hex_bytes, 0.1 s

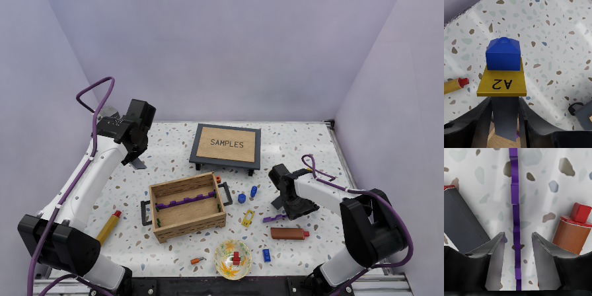R 284 836 363, 49 86 12, 21 1 -98, 34. L -285 608 455, -54 70 47, 64 -3 77, 28. Camera 871, 2 78 62, 100 -2 0

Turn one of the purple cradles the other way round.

8037FE7FC800800800A78800800800800800800FFF
